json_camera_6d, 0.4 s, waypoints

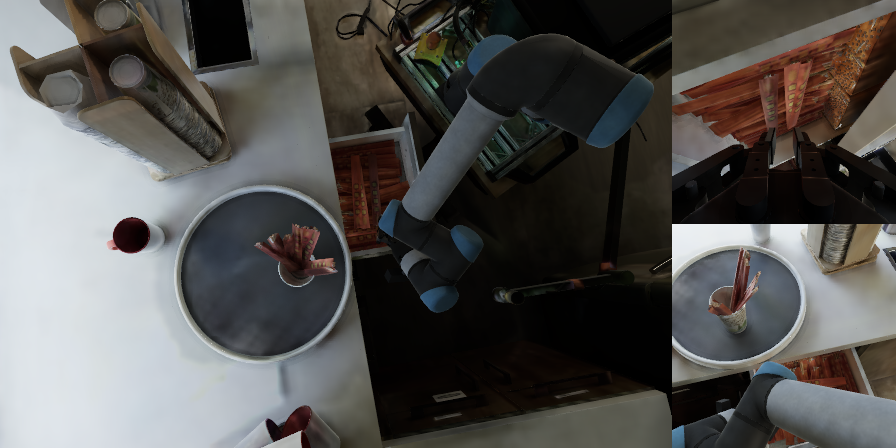R 140 -8 1131, -34 -61 71, -91 2 -42, 19. Camera 1095, 0 -10 -99
{"arm": {"position": [0.140, -0.008, 1.131], "rotation": [-0.245, 0.790, 0.562, -0.908, 0.015, -0.418], "gripper": 0.019}}

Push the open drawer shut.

{"arm": {"position": [0.176, -0.041, 1.069], "rotation": [-0.506, 0.827, 0.247, -0.815, -0.364, -0.451], "gripper": 0.019}}
